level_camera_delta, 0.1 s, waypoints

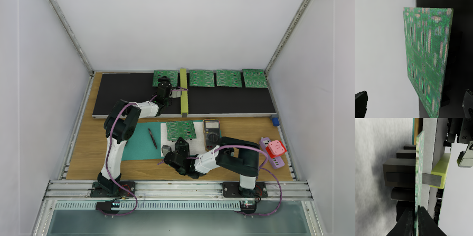R 17 891 396, -9 35 93, -6 -94 34, 4. L -71 846 720, 1 35 94, -2 94 -35, 86. Camera 950, 0 86 51, 100 0 0

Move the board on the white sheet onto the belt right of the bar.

R499496501501500502496 L500500500500501500501
